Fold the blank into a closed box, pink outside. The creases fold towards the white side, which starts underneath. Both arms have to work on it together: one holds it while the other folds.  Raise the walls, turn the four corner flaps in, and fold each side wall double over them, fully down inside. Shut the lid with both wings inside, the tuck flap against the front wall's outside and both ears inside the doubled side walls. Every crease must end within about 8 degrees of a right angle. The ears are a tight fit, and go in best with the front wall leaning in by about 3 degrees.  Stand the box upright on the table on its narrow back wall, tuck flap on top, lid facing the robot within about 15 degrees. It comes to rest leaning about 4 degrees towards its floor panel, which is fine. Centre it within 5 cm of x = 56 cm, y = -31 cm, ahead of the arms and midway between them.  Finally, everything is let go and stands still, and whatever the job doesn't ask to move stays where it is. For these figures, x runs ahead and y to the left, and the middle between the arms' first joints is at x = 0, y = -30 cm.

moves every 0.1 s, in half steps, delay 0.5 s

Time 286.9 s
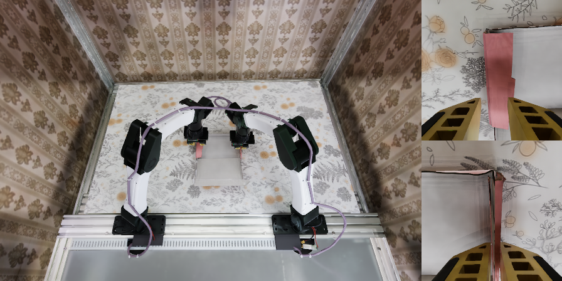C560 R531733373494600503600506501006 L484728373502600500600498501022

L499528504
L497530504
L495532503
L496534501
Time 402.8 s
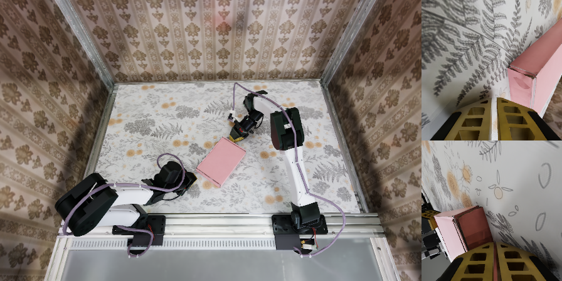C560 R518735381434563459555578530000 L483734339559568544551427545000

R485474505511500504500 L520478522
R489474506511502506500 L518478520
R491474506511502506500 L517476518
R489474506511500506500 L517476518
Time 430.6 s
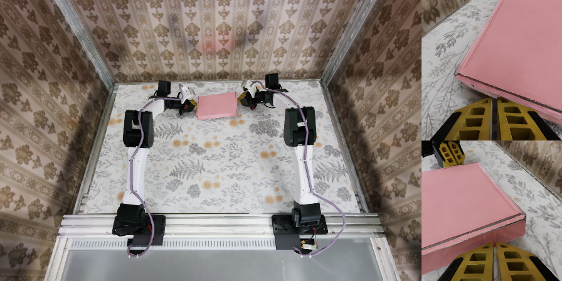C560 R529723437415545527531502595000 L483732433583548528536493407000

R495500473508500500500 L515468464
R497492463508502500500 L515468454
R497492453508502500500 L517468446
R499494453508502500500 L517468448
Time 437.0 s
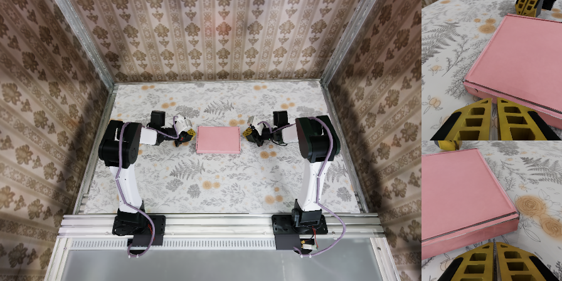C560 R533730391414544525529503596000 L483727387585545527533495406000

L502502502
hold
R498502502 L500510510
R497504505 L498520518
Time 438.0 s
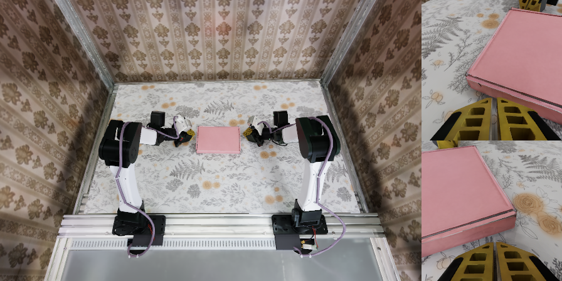C560 R534731391414545526530502595000 L482730389584547528535494406000

R493510505 L508498510
R488512500 L514498511
R484510497 L519498508
R480508498 L521498506
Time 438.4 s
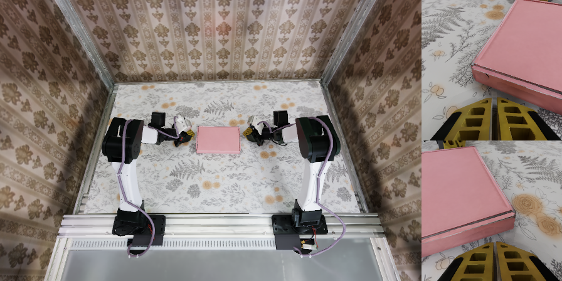C560 R534730392414545526529501596000 L481732390583548528535493407000

R478506498 L524500505
R476506499 L526500503
R475504501 L525500505
R477502503 L525502505
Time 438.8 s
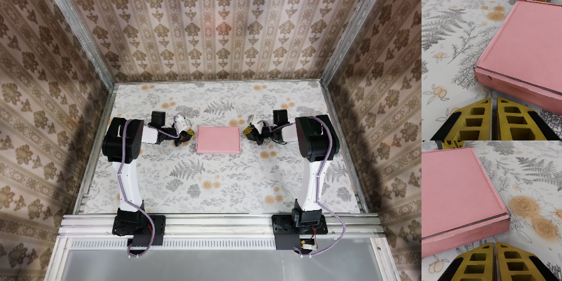C560 R534730393414545526529500596000 L481732391583547529535495407000

R483502505 L519502506
R487502503 L513502507
R487496502 L514494503
R486486499 L514486501
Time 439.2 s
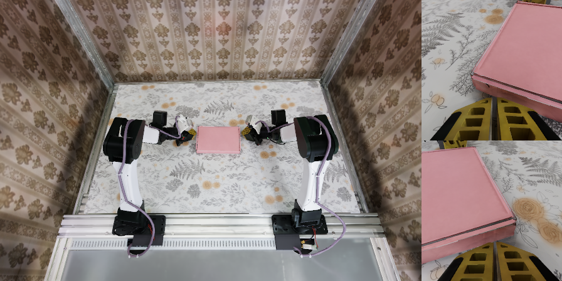C560 R531731392414545525528501596000 L484732391584547528534496406000

R486480497 L515480499
R485472495 L515472497
R486464491 L516464493
R486456487 L515454489
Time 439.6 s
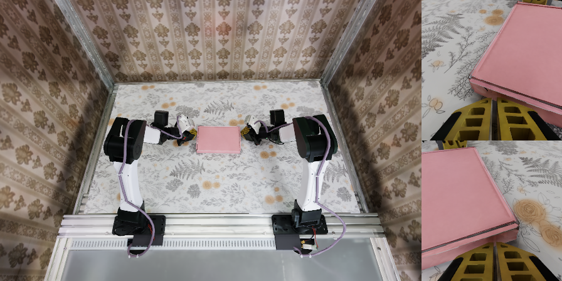C560 R531731392415546526529501596000 L484732391583547529534496406000

R485448485 L515448485
R486444481 L514444480
R485450474 L513452474
R484456468495498505500 L513460466492502498500
R485462462493498505500 L514466462490502498500
R486464460493498505500 L514466460490502498500
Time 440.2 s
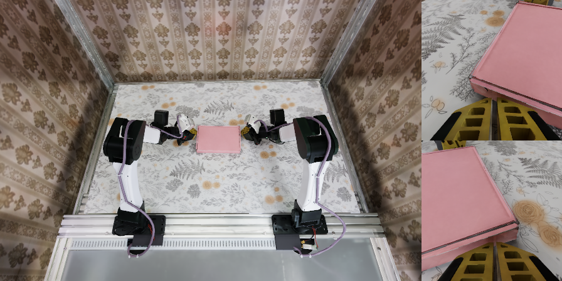C560 R531728393415546527530500595000 L484729392583547530535498406000

R485472464493498503500 L513474466493502496500
R484478470493498503500 L512480472493502496500
R485484474493498503500 L513488476493502496500
R485488474493498505500 L513488478493502496500
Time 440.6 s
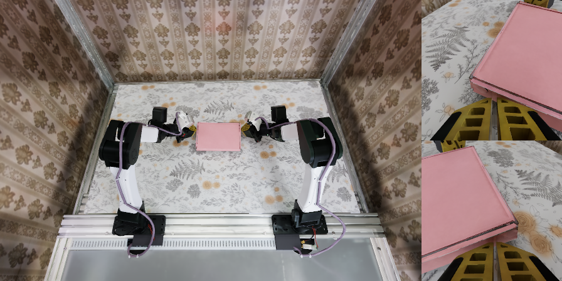C560 R531722392415545528530498595000 L484723391583547531536499407000

R485488474493498505500 L515488478495502497500
R484488476493496503500 L515488478495502497500
R487486483 L514488482496504497500
R488486489 L515486487
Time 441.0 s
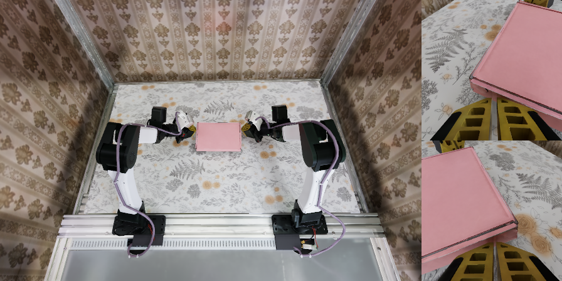C560 R531720391415545528531499595000 L484721389583547531536498407000

R487490491 L512490490498506498500
R487494491 L512494490498506498500
R489496494 L512496492
R489496494 L511494494501506496500
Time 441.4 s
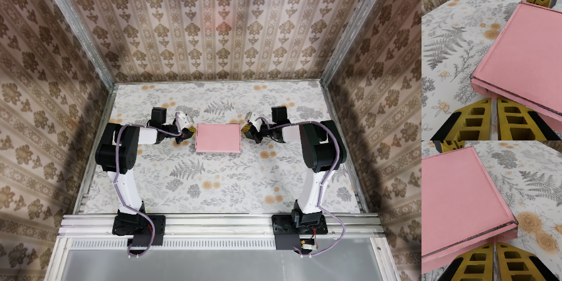C560 R530720389415546527531502595000 L484721388582548531537496407000

R489494494503496505500 L511492496503504496500
R491494496503496505500 L511492496503504496500
R491494496504496503500 L511492498503504496500
R490490500505496503500 L511492498503504496500
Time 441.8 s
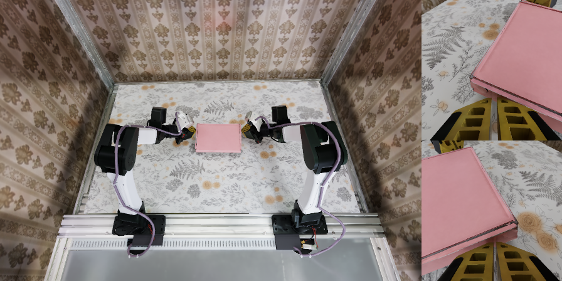C560 R530720389416547527532503595000 L484721387582548530537495407000

R490490500505496503500 L511492498503504496500
R490490500505496503500 L511492498503504496500
R490490500505496503500 L509492498505504497500
R490490500505496503500 L511492498505504497500
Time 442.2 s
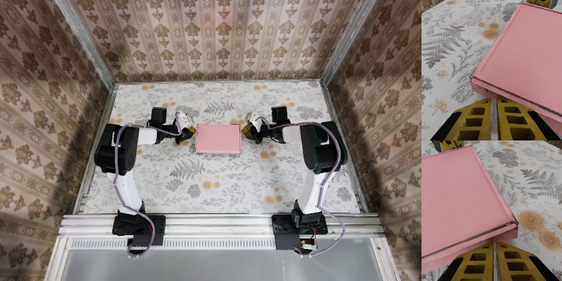C560 R530720388416547526532504595000 L484721387582549530537494407000

R488490500505496503500 L511492498505504497500
R487490502505496503500 L513494498505506497500
R487490502511492504500 L513492498511508498500
R487490502518488504500 L513492498517512497500
R487488502526486503500 L513492498525514499500
R487488502532482502500 L515492499531518498500
R487484503538480504500 L514488501537520499500
R487480505542478502500 L514482503543522499500
R487476505546476503500 L514478503546524497500
R485474503548474504500 L514476501547526497500
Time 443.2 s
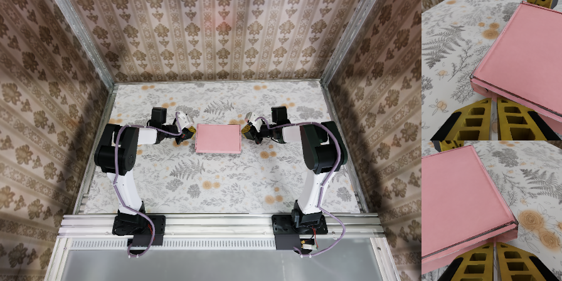C560 R530721388416547527531501595000 L484721387582548530536497407000

R485466503550472506500 L514470501550528496500
R485460501552472506500 L515466497550528496500
R486456499552472506500 L516460493550530494500
R488454498552472506500 L516456491552530494500
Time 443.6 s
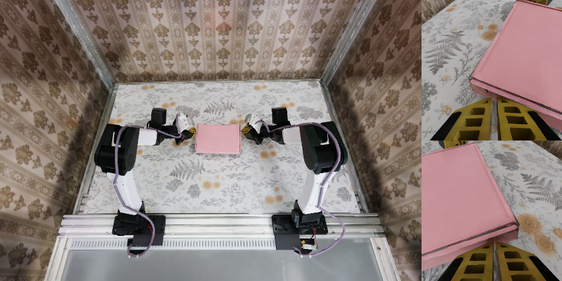C560 R530720388416545529526487596000 L484721387582547533531511406000

R488450498554472507500 L516452491552530494500
R488448500556474505500 L516450491554530495500
R488448498556474505500 L518448489554530495500
R486448497556474505500 L517448489554530495500
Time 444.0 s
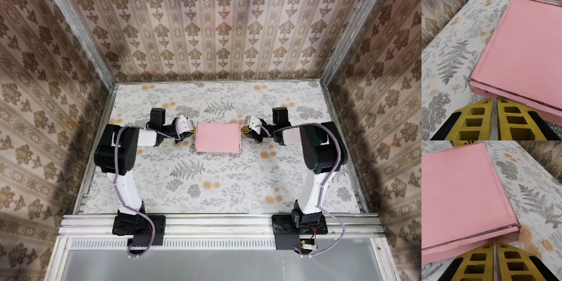C560 R530718388414542530519473594000 L484719388583544535526526407000

R489450496556474505500 L517450487554528495500
R487452495555476503500 L517454485554528495500
R487454493555476503500 L517454485554528495500
R487454493555478503500 L517454485554528495500
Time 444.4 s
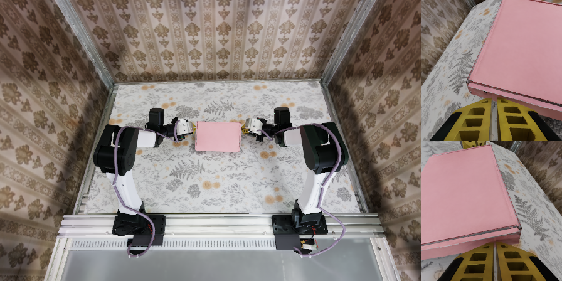C560 R530715388412537531512456589000 L484717388585539537519543412000

R487458491553478503500 L517458485552526496500
R487462491551480502500 L520464484550526496500
R487464491549480502500 L518468481547524497500
R488466489548480504500 L518470481546524497500
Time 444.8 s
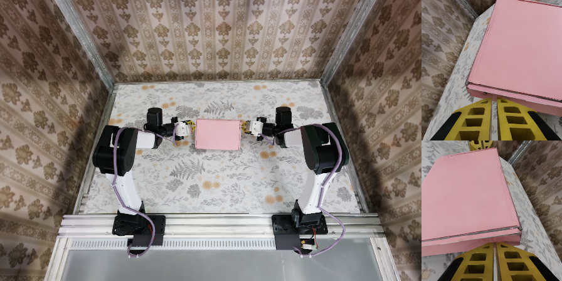C560 R529711388411533532506440579000 L484713389586533538513559420000

R488472487542480502500 L518478479541522498500
R488480487538482502500 L518482479537522497500
R486486487535482501500 L518488479535520499500
R487492485533484500500 L516492481533520499500
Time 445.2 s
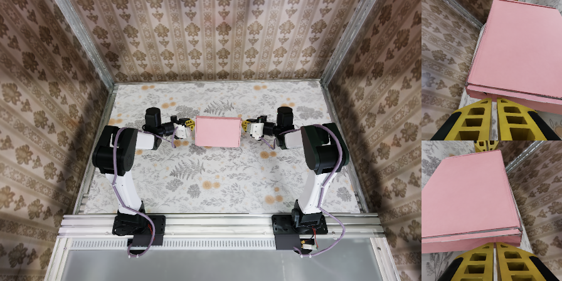C560 R529708388410527534502426567000 L484710389588526540509573432000

R487498485524484501500 L517498479525520499500
R487506485516486501500 L517504479516520499500
R489510485510488500500 L518510479510518500500
R489514485506488499500 L518514479506518499500
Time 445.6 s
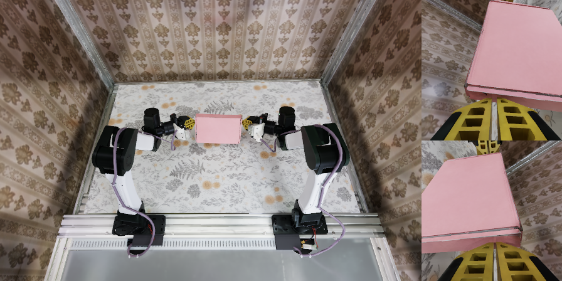C560 R529703388409522535500415553000 L484706389589520541506584446000

R489516485506488501500 L518514479504516499500
R488516487504488501500 L518512479505516497500
R488516487504488501500 L518514479505516497500
R488516487504488501500 L518514479505516497500
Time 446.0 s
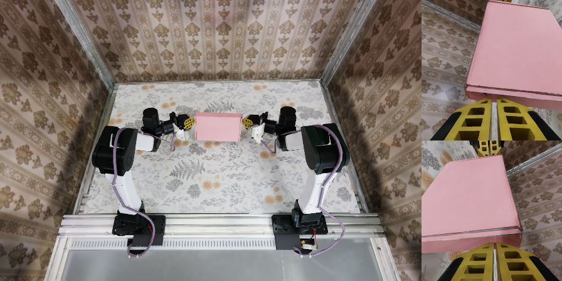C560 R529702388408519535499412547000 L484705390589518542505587451000

R488518487502490500500 L518514479502516498500
R488518487502490500500 L518516479502516498500
R488518487502490500500 L518516479502516498500
R488518487502490500500 L518516479502516498500
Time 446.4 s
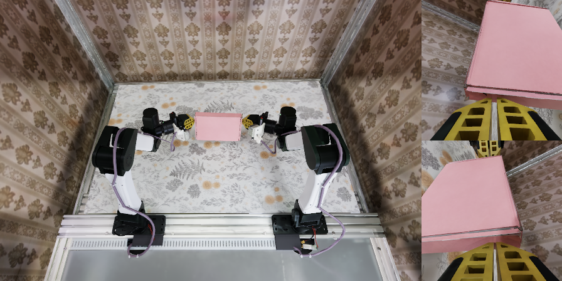C560 R529702388408519535499411546000 L484705390589518542505588452000

R488518487502490500500 L519516477502516498500
R488518487506488499500 L517516477506518499500
R489518485513488498500 L517516477513518498500
R491518486516488499500 L517516479516518499500
R491520486519488498500 L517518479518518500500
R490524488519488498500 L517524479520518502500
R490528488519488496500 L515526477520518504500
R492530488520488494500 L515528477521518506500
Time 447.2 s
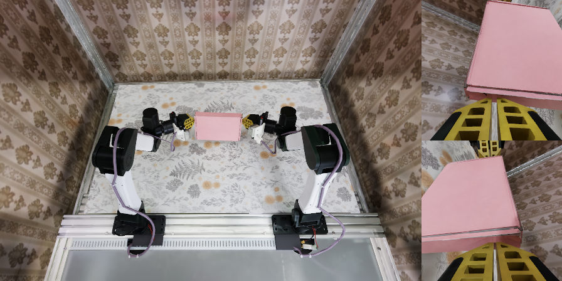C560 R529701388408519535499410544000 L484704390589517542504589454000

R494532489520488492500 L515528477521518506500
R494532491520488492500 L515530478519518506500
R494534491518490493500 L515532478517518506500
R492534490516490493500 L515532478517518508500
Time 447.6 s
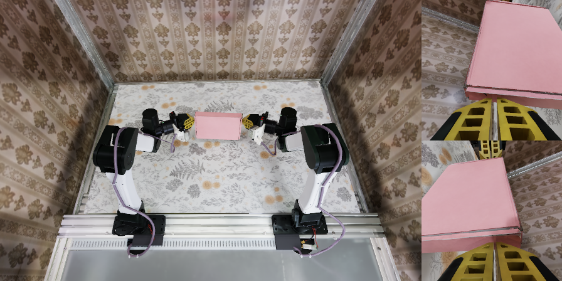C560 R529701388408517535497407537000 L484704390589515542503592461000

R494532491518490493500 L515532478517518508500
R494530491513490495500 L515530478513518505500
R494530491509492498500 L515530478508516502500
R494528491505492497500 L515526478504516501500
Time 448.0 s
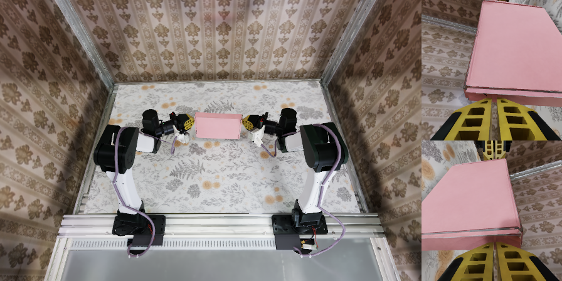C560 R529702387408517535494405529000 L484705390589515542499595469000

R493526493502492498500 L515524478502516500500
R493526493502494498500 L515524478502516500500
R493526493502494498500 L515524478502516500500
R493526493500494498500 L515524478500516500500
